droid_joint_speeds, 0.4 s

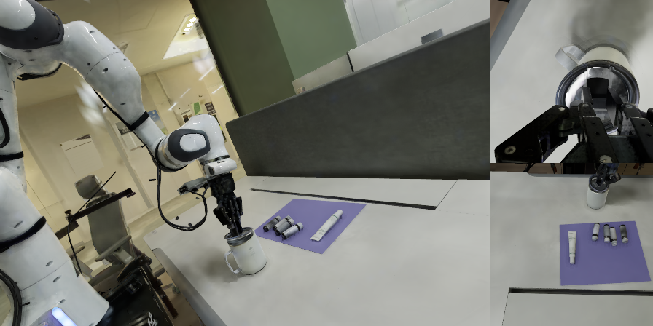R joints 4 21 -6 -141 -9 151 60, 421 -42 124, -19 -13 -97, 80 56 -22, 22. Camera 169 -671 429, 49 85 -19, 76 -53 -39

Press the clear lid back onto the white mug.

[0.00, 0.00, 0.00, 0.00, 0.00, 0.00, 0.00, 1.00]
